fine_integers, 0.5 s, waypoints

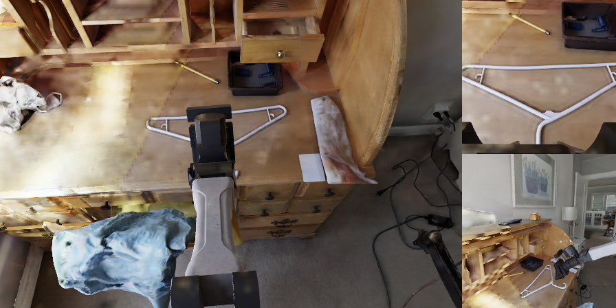R 528 9 253, 77 2 -64, 3 -100 1, 47. Camera 156 -11 912, 48 -3 -87, -6 -100 0
52771,922,25308,-28344,-532,-13318,4719

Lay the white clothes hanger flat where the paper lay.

42447,740,33396,-29016,-48,-12124,7357
